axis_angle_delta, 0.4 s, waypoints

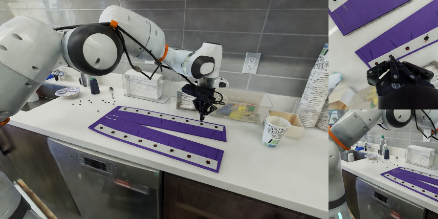R 721 -246 47, -1 -1 -100, 30 95 -1, 1. Camera 28 -467 481, 74 47 -49, 55 -84 1

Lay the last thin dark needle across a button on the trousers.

position: 0.1 0.0 -0.1; rotation: 0.88 -0.44 0.20 0.1; gripper: 0.0
